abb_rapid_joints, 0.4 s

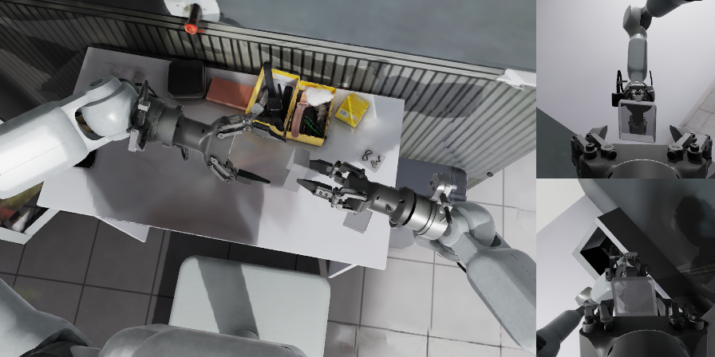R joints 81 13 -137 113 120 -2 -61, 378 -88 343, 13 98 16, 77 0 -64, 61. L joints 139 32 -106 -108 -47 -33 35, 385 -36 352, -13 -98 -16, -63 20 -75, 89. Camera 143 -63 1113, 27 4 -96, 16 -99 0
T_ROB_R: MoveAbsJ [81.1,12.9,-137.3,113.5,119.9,-2.4,-61.2], vmax, fine, tool0;
T_ROB_R: g_MoveTo 61.1;
T_ROB_L: MoveAbsJ [138.5,32.1,-105.9,-108.0,-47.1,-33.4,35.1], vmax, fine, tool0;
T_ROB_L: g_MoveTo 89.4;

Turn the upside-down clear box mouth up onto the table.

T_ROB_R: g_MoveTo 49.7;
T_ROB_L: MoveAbsJ [138.6,32.9,-105.7,-108.1,-46.1,-33.2,33.8], vmax, fine, tool0;
